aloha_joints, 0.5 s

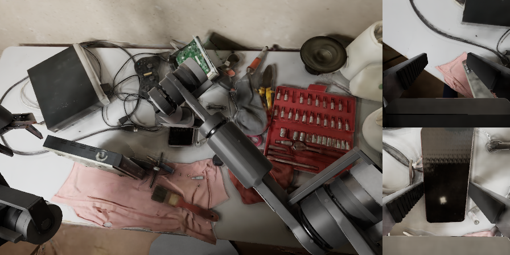R joints -34 106 42 -45 23 85 45, 568 18 8, 23 2 -97, 0 -100 -2, 75. L joints -128 -105 88 -102 22 146 -33, 436 413 139, -13 0 -99, 66 -74 -8, 74. Camera 301 -100 734, 34 12 -93, 10 -99 -9
[-2.240, -1.838, 1.533, -1.779, 0.391, 2.551, -0.570, 0.99, -0.587, 1.856, 0.728, -0.787, 0.402, 1.491, 0.792, 1.00]

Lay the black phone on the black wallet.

[-2.240, -1.838, 1.533, -1.779, 0.391, 2.551, -0.570, 0.99, -0.549, 1.848, 0.738, -0.846, 0.426, 1.568, 0.804, 0.80]
